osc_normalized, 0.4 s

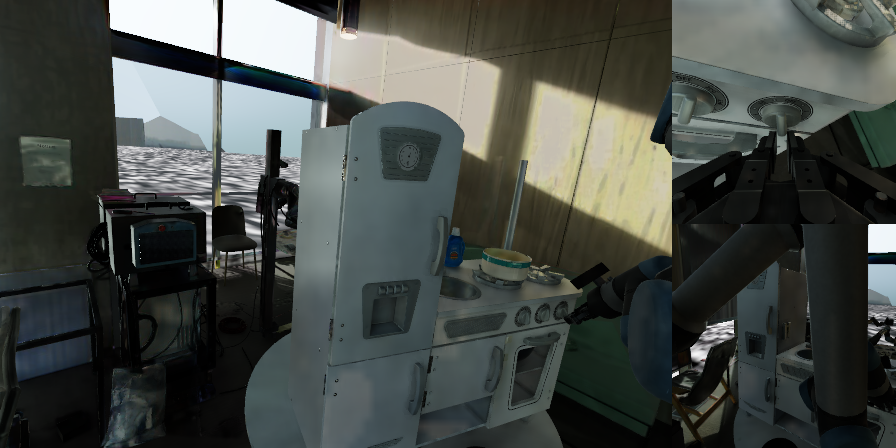R 393 -513 396, 55 -43 -71, -23 -90 37, 11. Camera 143 510 780, 78 -59 -21, -59 -80 8

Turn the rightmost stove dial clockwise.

[-0.002, 0.005, 0.002, 0.414, -0.106, -0.003, 0.75]
